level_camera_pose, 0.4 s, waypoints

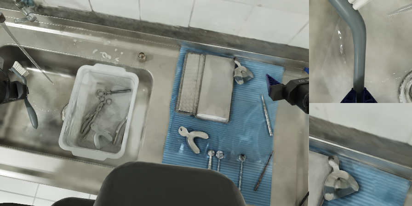R 346 619 263, -14 62 77, 98 0 18, 103. L -432 822 266, 6 96 28, 98 -11 19, 7. Camera 935, 0 96 28, 100 0 0
R587655316486562577598500518103 L392706316506596528598489519007

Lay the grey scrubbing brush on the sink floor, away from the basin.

L393728315505596528597490520002
